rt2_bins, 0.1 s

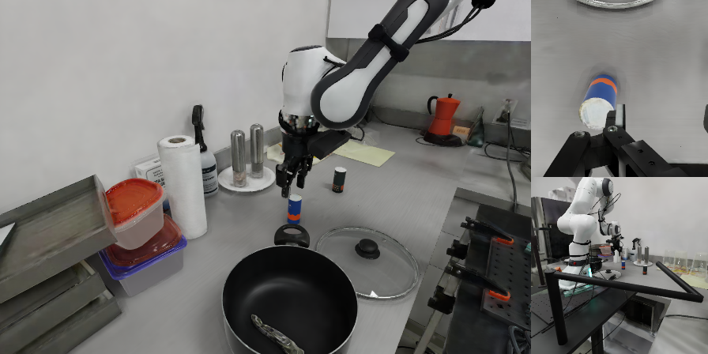R 582 136 151, 3 -1 -100, -1 100 -1, 65. Camera 246 656 523, 56 -68 -48, -77 -64 1

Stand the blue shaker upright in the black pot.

0 132 121 127 128 128 128 47
